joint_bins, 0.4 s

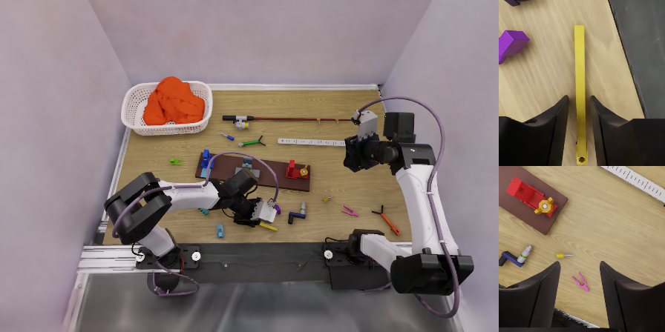R joints -4 60 63 -56 -18 -23, 248 -279 212, 59 28 -76, 42 -91 0, 45. L joints -55 88 38 -12 34 46, 114 20 20, -24 -64 -74, -94 34 1, 26. Camera -183 49 938, 49 -1 -87, -1 -100 1

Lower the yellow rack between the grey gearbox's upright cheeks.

128 128 128 128 128 128 137 128 128 127 129 128 128 0
